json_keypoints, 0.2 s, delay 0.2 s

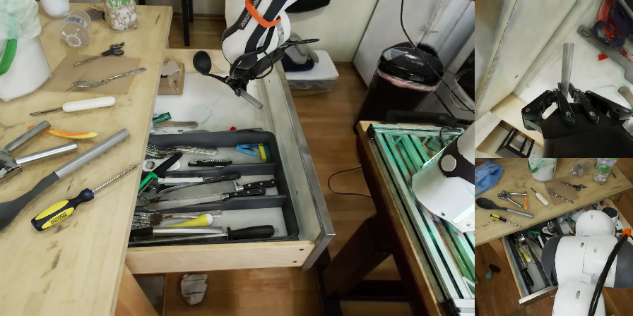R 465 -425 94, -5 -17 -98, 70 70 -16, 20. Camera 501 367 666, -4 -65 -76, -100 -1 6
{"arm": {"points": [471.6, -404.8, 212.5, 451.2, -439.4, 97.6, 479.0, -411.5, 91.2]}}

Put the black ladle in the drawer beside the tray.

{"arm": {"points": [477.4, -409.4, 178.4, 465.6, -435.6, 61.5, 479.9, -421.6, 58.6]}}
